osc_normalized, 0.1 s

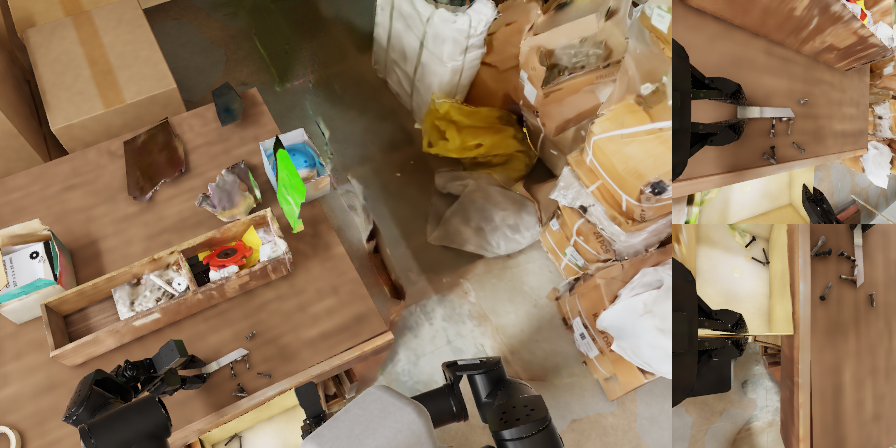R 268 23 748, 39 -1 -92, 0 -100 1, 3. L 474 231 802, 6 -57 -82, -100 -9 -1, 21. Camera 71 53 2140, 43 -19 -88, -41 -91 0

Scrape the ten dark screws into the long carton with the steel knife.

[0.000, 0.000, 0.000, 0.000, 0.000, 0.000, 1.00, -0.094, -0.009, 0.002, 0.005, -0.006, -0.020, 1.00]
